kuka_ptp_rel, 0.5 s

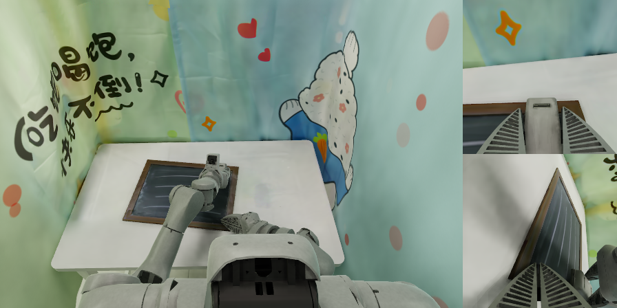R joints -75 1 -8 -123 -75 30 51, 429 65 22, 56 62 -54, 55 21 81, 1. L joints 41 11 20 -110 -36 59 32, 654 90 38, 79 -10 -61, -12 -99 0, 58. Camera -117 32 960, 68 1 -73, -1 -100 -1

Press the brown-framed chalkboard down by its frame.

R: PTP_REL {A1 -0.41, A2 -0.44, A3 0.27, A4 0.72, A5 -0.19, A6 0.33, A7 -1.34}
R: GRIP(2.5)
L: PTP_REL {A1 -0.05, A2 1.58, A3 1.24, A4 1.01, A5 -1.70, A6 -2.18, A7 0.79}
L: GRIP(54.3)
